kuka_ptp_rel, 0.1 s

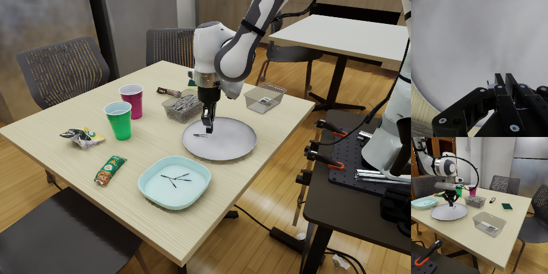R joints -8 31 11 -125 -10 153 -3, 545 48 45, -3 2 -100, -21 98 3, 10. Camera 215 790 583, 35 -74 -58, -91 -42 -1

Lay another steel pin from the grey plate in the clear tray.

PTP_REL {A1 0.25, A2 0.21, A3 -0.24, A4 -0.10, A5 -0.29, A6 0.60, A7 0.33}
GRIP(9.7)
